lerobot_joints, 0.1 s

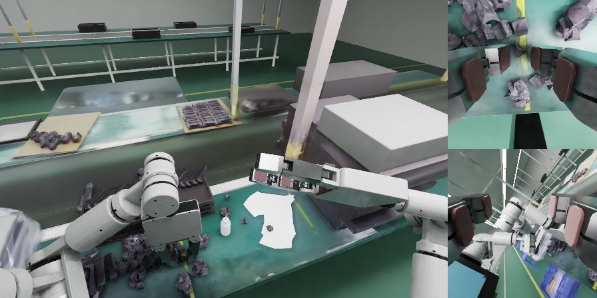R joints 116 -84 -68 -94 98 99 0, 419 -75 451, 18 98 10, 51 -1 -86, 101. L joints -121 -97 151 -103 -28 121 -90, 414 142 19, 0 0 -100, 24 -97 0, 44. Torso joints 332. Base. Camera 58 1 789, 79 0 -61, 1 -100 1
{"right_j1.pos": 116.4, "right_j2.pos": -83.5, "right_j3.pos": -68.4, "right_j4.pos": -94.0, "right_j5.pos": 97.7, "right_j6.pos": 99.4, "right_j7.pos": 0.5, "right_grip.pos": 100, "left_j1.pos": -121.3, "left_j2.pos": -97.2, "left_j3.pos": 150.8, "left_j4.pos": -103.1, "left_j5.pos": -28.4, "left_j6.pos": 121.4, "left_j7.pos": -89.8, "left_grip.pos": 44, "t1.pos": 332.1, "forward.pos": 0.0, "left.pos": 0.0, "turn_left.pos": 0.0}

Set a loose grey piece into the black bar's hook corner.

{"right_j1.pos": 116.4, "right_j2.pos": -83.5, "right_j3.pos": -68.4, "right_j4.pos": -94.0, "right_j5.pos": 97.7, "right_j6.pos": 99.4, "right_j7.pos": 0.5, "right_grip.pos": 100, "left_j1.pos": -120.0, "left_j2.pos": -97.9, "left_j3.pos": 149.8, "left_j4.pos": -102.6, "left_j5.pos": -26.4, "left_j6.pos": 121.7, "left_j7.pos": -87.9, "left_grip.pos": 44, "t1.pos": 332.1, "forward.pos": 0.0, "left.pos": 0.0, "turn_left.pos": 0.0}
